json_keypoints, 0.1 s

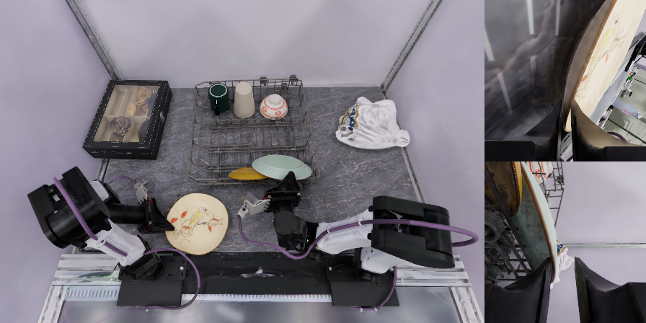R 233 -98 150, 99 11 -9, 10 -10 99, 25. L 123 274 23, 15 -77 -62, 11 -61 78, 7. Camera -109 15 853, 49 3 -87, 1 -100 -3
{"right": {"points": [114.2, -111.6, 160.8, 230.8, -95.9, 128.1, 235.2, -100.6, 172.9]}, "left": {"points": [104.5, 366.7, 98.2, 124.1, 266.1, 34.2, 121.0, 282.9, 12.8]}}

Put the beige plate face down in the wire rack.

{"right": {"points": [98.5, -151.7, 163.5, 211.7, -131.2, 122.3, 219.6, -135.8, 167.3]}, "left": {"points": [97.0, 355.8, 127.0, 115.6, 257.1, 60.6, 113.3, 269.2, 44.9]}}
